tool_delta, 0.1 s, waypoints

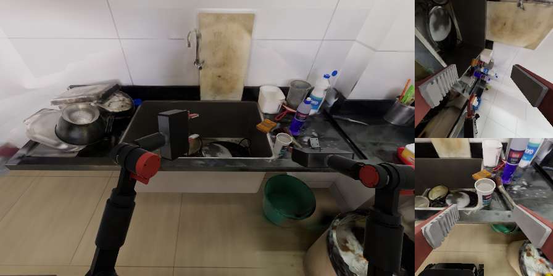R 358 500 460, 0 59 81, 100 0 0, 70. L -44 417 501, 50 37 78, 0 -91 42, 70. Base. Head 0 44. Camera 672, 0 69 72, 100 0 0

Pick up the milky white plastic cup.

R500500500499499500500 L501501499500500500500 B509502502 E500499
